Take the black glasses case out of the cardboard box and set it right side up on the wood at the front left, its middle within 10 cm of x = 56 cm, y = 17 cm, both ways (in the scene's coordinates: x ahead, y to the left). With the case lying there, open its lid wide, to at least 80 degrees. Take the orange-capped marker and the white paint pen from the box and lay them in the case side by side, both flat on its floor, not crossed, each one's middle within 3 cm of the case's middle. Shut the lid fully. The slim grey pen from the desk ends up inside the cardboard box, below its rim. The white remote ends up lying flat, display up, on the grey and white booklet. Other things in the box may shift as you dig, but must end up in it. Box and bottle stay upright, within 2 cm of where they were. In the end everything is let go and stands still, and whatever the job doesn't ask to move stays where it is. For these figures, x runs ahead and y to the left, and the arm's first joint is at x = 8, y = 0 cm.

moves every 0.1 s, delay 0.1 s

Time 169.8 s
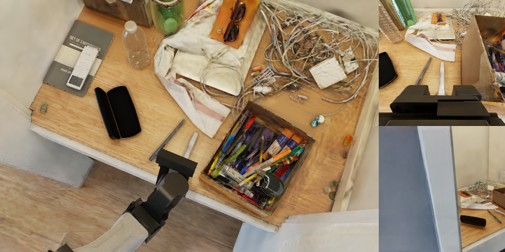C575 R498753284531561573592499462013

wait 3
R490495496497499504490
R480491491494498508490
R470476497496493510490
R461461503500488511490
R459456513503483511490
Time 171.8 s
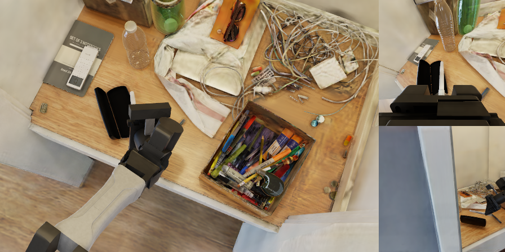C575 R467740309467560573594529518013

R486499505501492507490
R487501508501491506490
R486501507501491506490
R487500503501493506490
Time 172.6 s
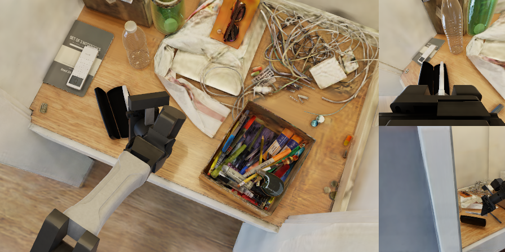C575 R465742313457558569590534527013

R486501498500493506490
R488499496500495506490
R490497497501497505490
R492496498501497504490
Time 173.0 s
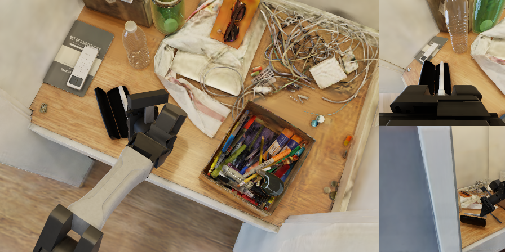C575 R463743313453558567588536530013

R493496499502497504490
R493496499501497504490
R494496499501498503490
R496498499
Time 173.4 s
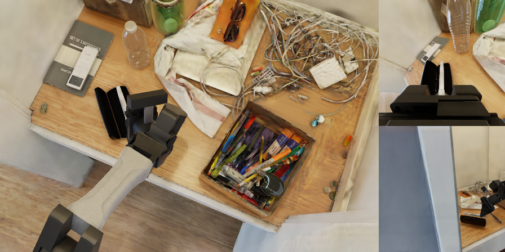C575 R462742313451557566587538532013

R498499500
hold
hold
hold
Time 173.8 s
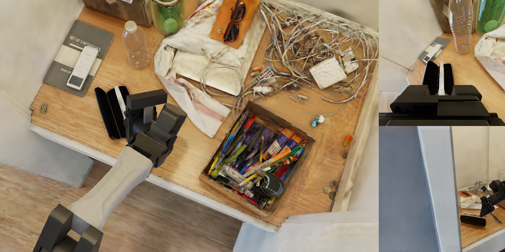C575 R461742313450556566586539533013

hold
R499504501500500499490
R497507502501500497490
R496511503501500496490
R496514504502501495490
R500511504502501495490
R505510505503502495490
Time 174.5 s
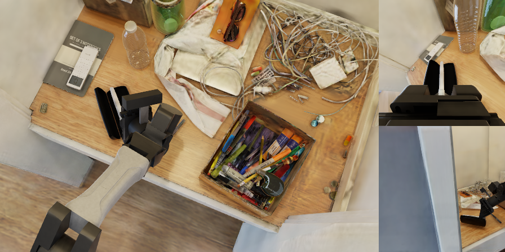C575 R458744312448556565585539534013

R508508506503503494490
R508510505502503495490
R507513503501503495490
R506514503501503496490
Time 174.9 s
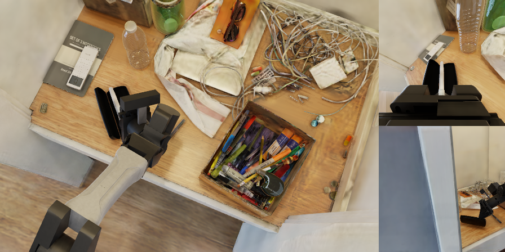C575 R458745313449555566586537535013

R505516502501503496490
R505515501500503497490
R506512501500503497490
R506509502500503497490
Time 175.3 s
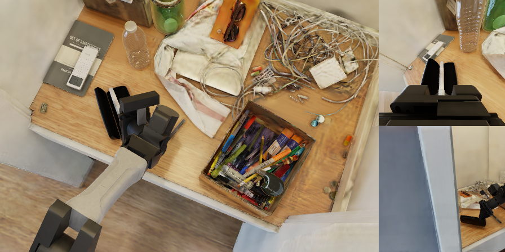C575 R457747313449555566586536536013

R506508502500503497490
R506508501500503497490
R506508501500503497490
R505507501499503498490
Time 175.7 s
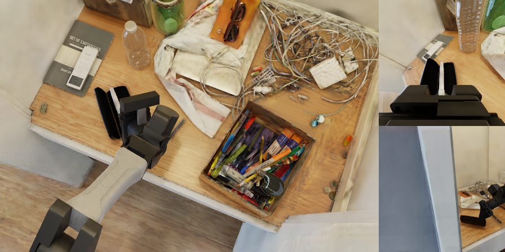C575 R458748313450555567587535536013

R504505501
R503502501
hold
hold
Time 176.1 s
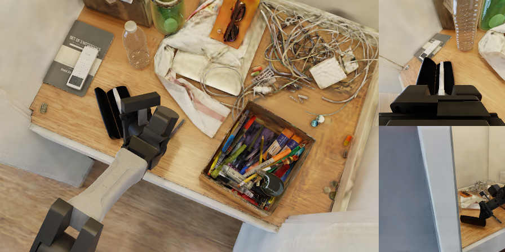C575 R459749314452557567588534534013

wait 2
R500500498
R501500496
R501500497
R501500497
R501498499
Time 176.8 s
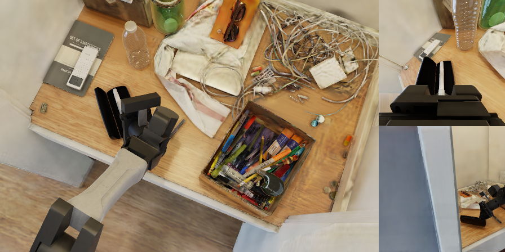C575 R459750313453557567588534533013

R501498499
R501498499
R501498498
R500498499
R500498499
R500498499
R500498499
R499498499
R499498499
R500498500
R500497500
R500497500
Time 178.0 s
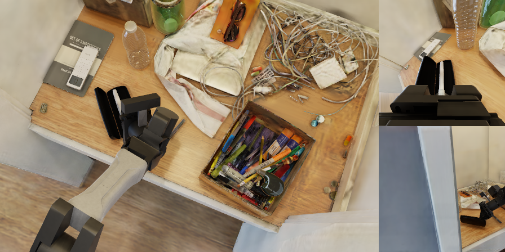C575 R459750313452557567588534533013

R500497501
R500497501
R500497501
R500497501
R500497500
R500497500
R500497500
R500497500
R500498500
R500498500
R500498500501500499514
R500498500501500499510
R500498500500500500510
hold
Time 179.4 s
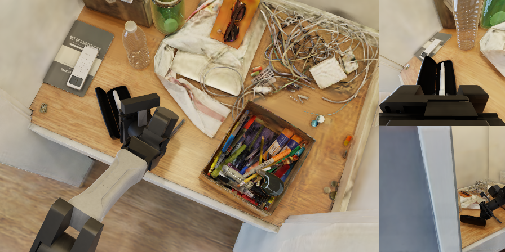C575 R458750313452557567588535534021

hold
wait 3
R508490501498504497500
R516482501495508495500
R524472501495514491500
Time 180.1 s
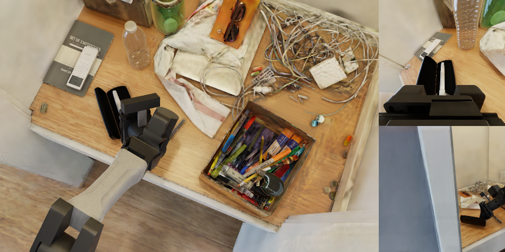C575 R458750312452558566588535532022

R532464502496518487500
R540462498497521484500
R544467491496523484500
R548479485494524486500
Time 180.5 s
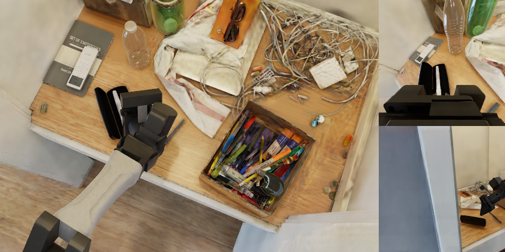C575 R466739313468563571595524521022

R550489482492524488500
R544497484492521490500
R542496484492520490500
R542489485494519490500
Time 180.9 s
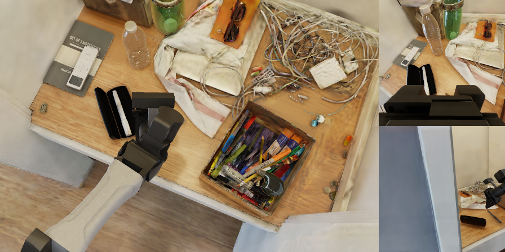C575 R479734309490569572599513502022

R542482488496519489500
R547474489498519488500
R550470490499520486500
R547470491499519487500
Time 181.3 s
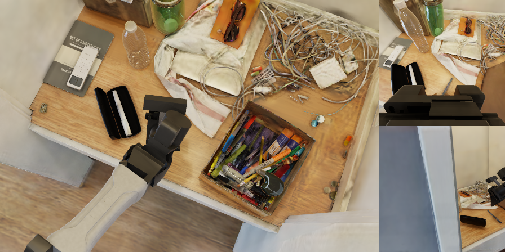C575 R490732305506573568599503488022

R547471490498520487500
R547471489498521487500
R543475489498519488500
R544476487498520488500
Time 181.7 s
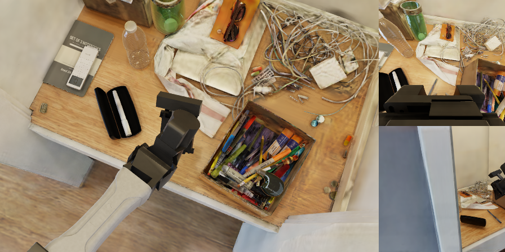C575 R504723302527571565595489472022

R545477486498521487500
R540480488498519489500
R542482488498520488500
R545484487498521487500
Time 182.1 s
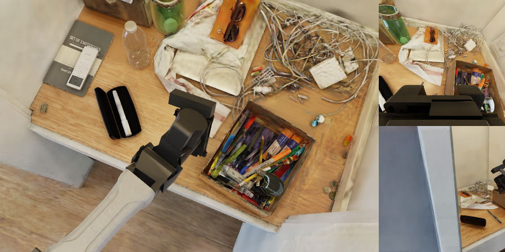C575 R514717299543568560589479460022

R539492488497519490500
R543498488497520489500
R546505488496522489500
R540514490496519492500
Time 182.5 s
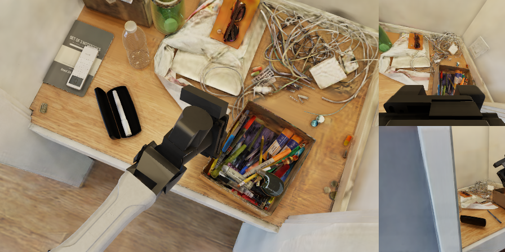C575 R526707296562560551577466446022

R543517489496520491500
R547516489497521489500
R540513493499518490500
R542516496500517490500
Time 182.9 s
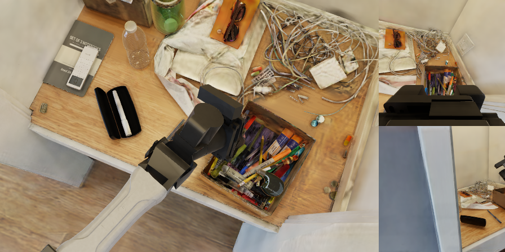C575 R535708292572557539566459438022

R541519497500516490500
R536517501501514491500
R532523499500514492500
R529524499500513492500
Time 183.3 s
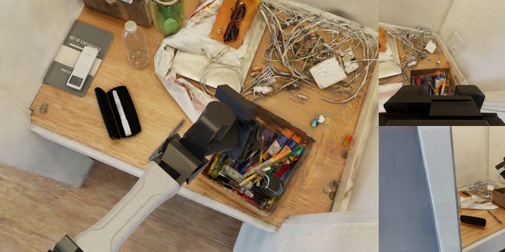C575 R544710291580552530556453432022

R528523500500513492500
R525523500500511493500
R522522499500511493500
R519520498501511493500
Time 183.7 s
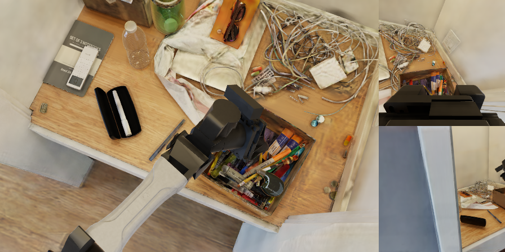C575 R549714290585548522548449429022

R517519499501511492500
R517519500501511492500
R516520500501511492500
R515520501501511492500
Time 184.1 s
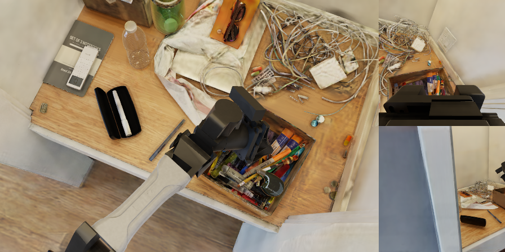C575 R553716289589543515539445426022

R512519501501509494500
R510517502501507495500
R508514503502505496500
R507513504502504496500
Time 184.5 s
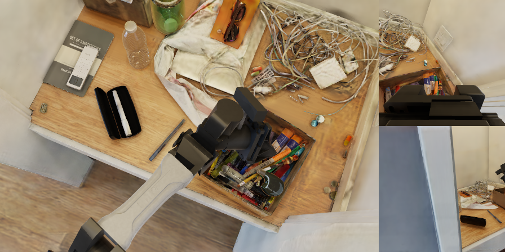C575 R554717288591541510534444425022

R506514505502504497500
R505515505502503497500
R504516503501503498500
R502513502
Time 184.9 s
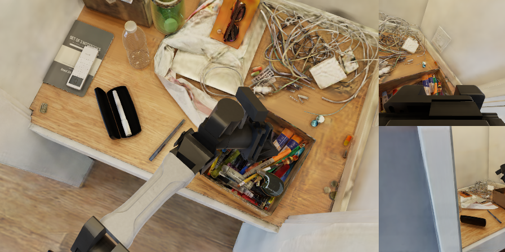C575 R556718288592538509530444423022

R500508501
R499503502
R499498502
R499497502
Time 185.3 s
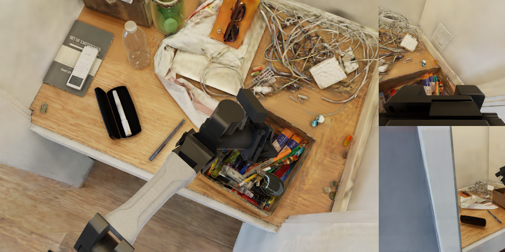C575 R557721288592538507529443423022

R498498502
R498498502
R499498502
R499498501
hold
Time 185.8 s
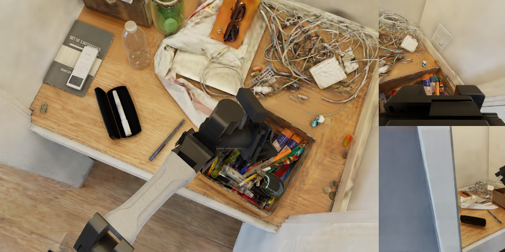C575 R556721289592538507529444423022

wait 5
R503507499500500501500
R506516498500501502500
R506516498
R507525496499501503500
R506531495497501504500
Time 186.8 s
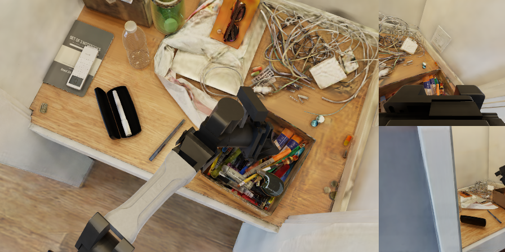C575 R557721290593537507528445421022

R507532495497501504500
R507527494498501504500
R506523491498501504500
R506519491498501503500
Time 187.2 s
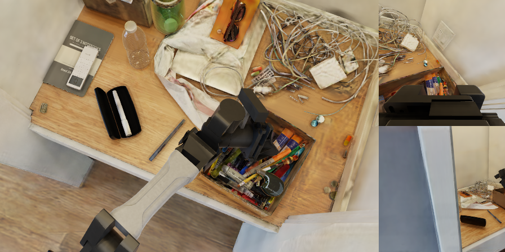C575 R558726290592538507528444422022

R507519491498500503500
R506520492498500503500
R506521492498500503500
R506523492499499503500
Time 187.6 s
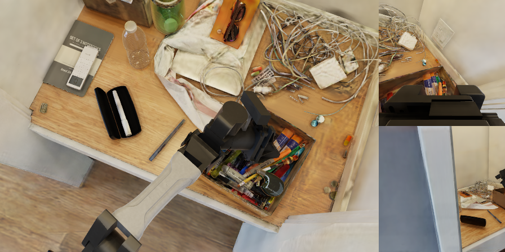C575 R559728288592538505528444422022

R506522493
R505522494
R504521495498499503500
R502520496498499503500
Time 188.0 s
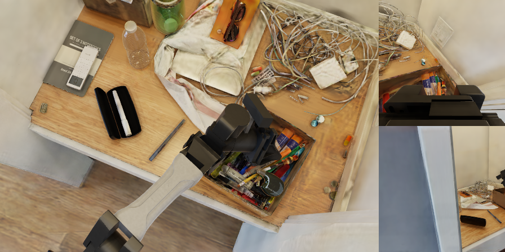C575 R560728288592538505527445421022

R502520496498499503500
R502519497498499502500
R502519496498499502500
R502518497498499502500
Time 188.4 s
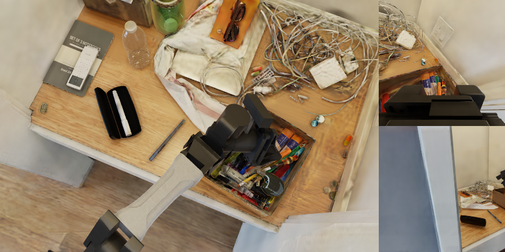C575 R560729288592538505528445421022

R501515496498499502500
R501509498
R500502499
hold
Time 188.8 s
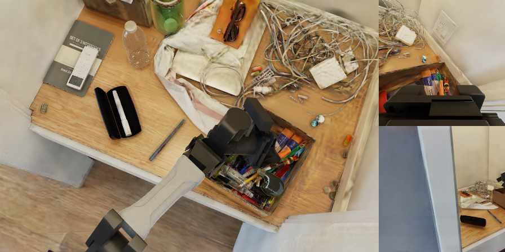C575 R561733287591540505529445422022

hold
hold
hold
R499499499500500501478
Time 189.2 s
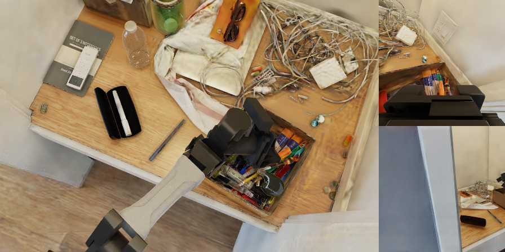C575 R561734287592540506529444422022

R499499499500500501478
R499499499500500501489
R499499499500500501490
R499499499500500501490
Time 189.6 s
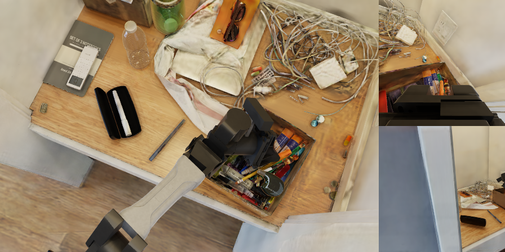C575 R561734287591540506530444423010

R499499499500500501490
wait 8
R495495500498501502490
R492491502497501503490
R492474504498501500490
R494458508501501496490
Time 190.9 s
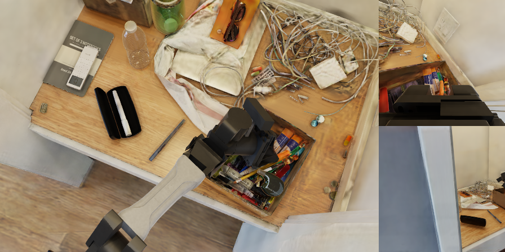C575 R560733286590544505532443424010

R497445514506497494490
R498431522510494492490
R492426525512488494490
R493430523512490493490
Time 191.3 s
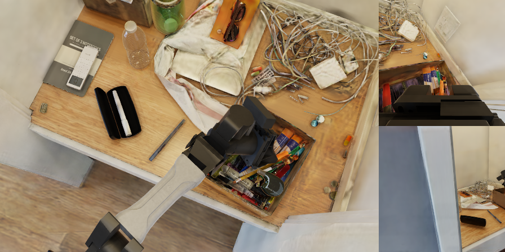C575 R558730286588547506536443426010

R488428522512487495490
R477439522510484499490
R465455522507480504490
R457467524505478507490
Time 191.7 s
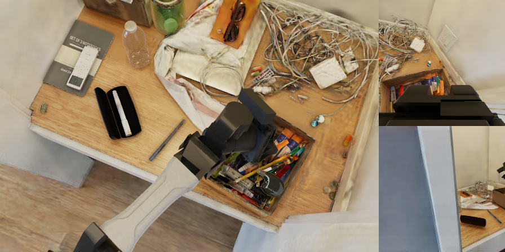C575 R554716289585549519545450426010

R453472530505478506490
R459475531505481504490
R458478532505481503490
R458478532506481503490
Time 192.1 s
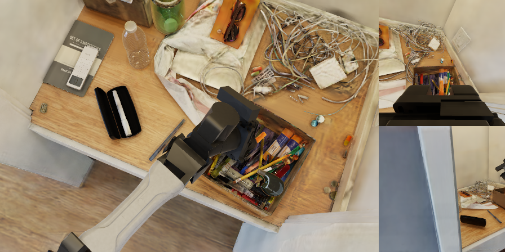C575 R539714294572559536565459436010

R461478528506482503490
R460476530506482502490
R459475532507481502490
R461477530507482501490
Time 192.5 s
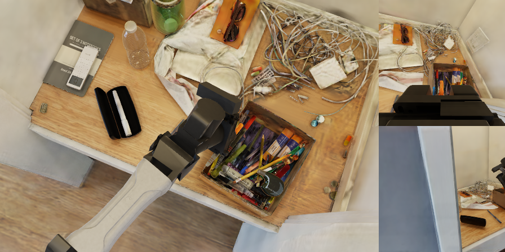C575 R529716298561565544576466444010

R460479531507481502490
R459482531507480502490
R464482529507481501490
R462483529507481502490
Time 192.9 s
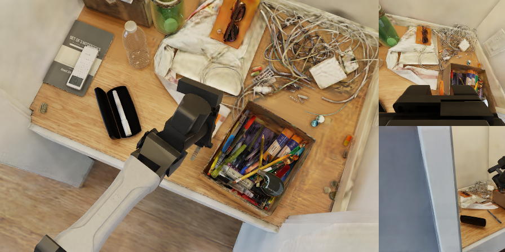C575 R516718304547570554587476456010

R460484531507480502490
R464482529508482501490
R461485529508481502490
R459486529508481502490
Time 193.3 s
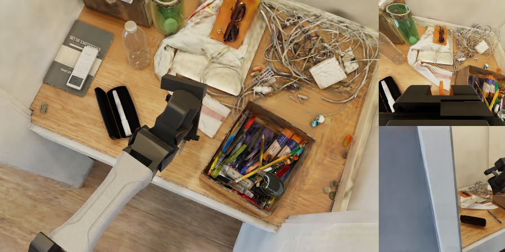C575 R503722309529573562595487471010

R463485528508482502490
R461487529508481502490
R459489529509481502490
R461493528508482502490
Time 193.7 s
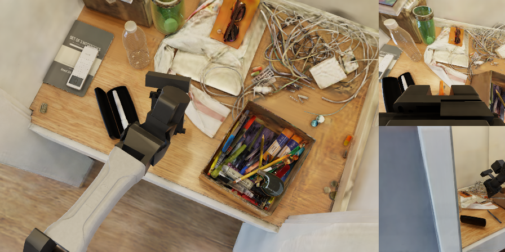C575 R492723314513573567599496485010

R459498528507482503490
R458499529508481503490
R460503528507482502490
R460511527506482503490
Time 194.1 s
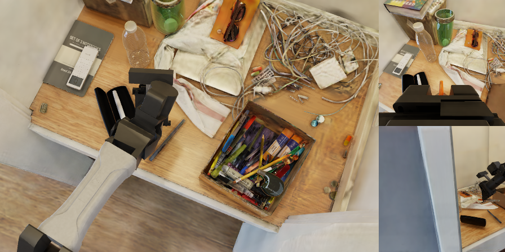C575 R479723319496571570600505500010

R461519526504483503490
R467523523503485502490
R472526522502486502490
R476522522503487501490
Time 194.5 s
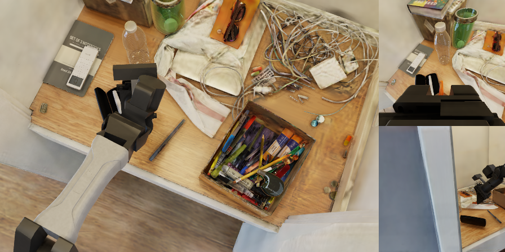C575 R468728322482570569598512513010

R480517522505488501490
R484510523506489500490
R490502522507491498490
R492501522508491497490
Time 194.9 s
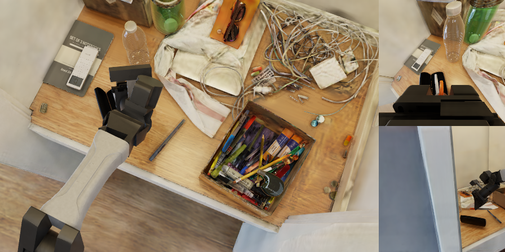C575 R463734322474571566596518519010

R493502521508491498490
R492506520507491498490
R492508520507490499490
R492509518506490499490
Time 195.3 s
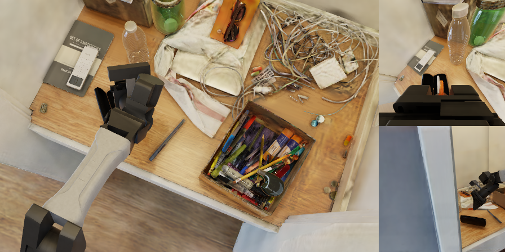C575 R461734324469568566595521524010

R492508518506490499490
R494506517506492498490
R496503517507494497490
R498502516507495496491
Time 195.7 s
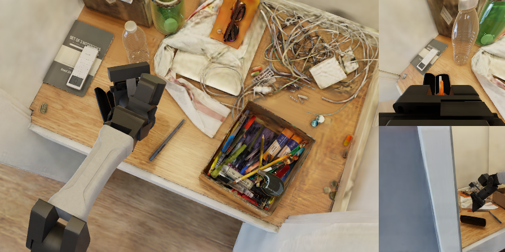C575 R459736324462567564593524529010

R499501517507496495491
R500501517507496495490
R500501517506496495491
R500501517506497495491
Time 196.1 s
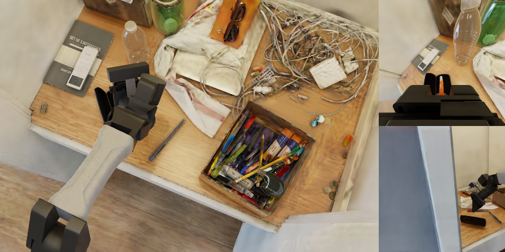C575 R459736324461567564592524530010

R500500514505498496490
R502498509504499497491
R504497507504500497490
R506498504503501498490
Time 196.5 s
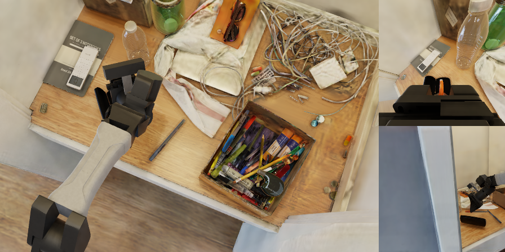C575 R458737328461565565592520534010

R505499502
R503500499
R502501497
R501502497
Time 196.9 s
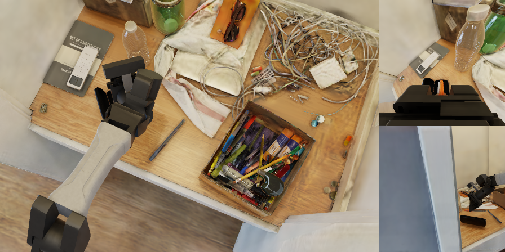C575 R458736329462564567592518535010

R500502497
R500502497
R500502497
R500502497
R500501498
hold
